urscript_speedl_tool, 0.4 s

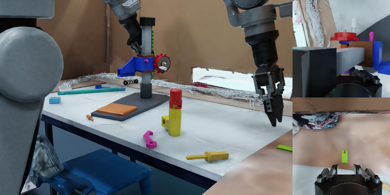R 286 204 632, 21 96 -17, -64 0 -77, 40. L 19 139 1124, 45 86 26, -74 52 -44, 20. Camera 272, 0 24 97, 100 -1 0

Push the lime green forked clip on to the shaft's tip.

speedl(in_tool([-0.002, -0.005, 0.065, 0.00, 0.00, 0.00]), a=5) # right
rq_move(154) # right
speedl(in_tool([0.000, 0.000, 0.000, 0.00, 0.00, 0.00]), a=5) # left
rq_move(255) # left
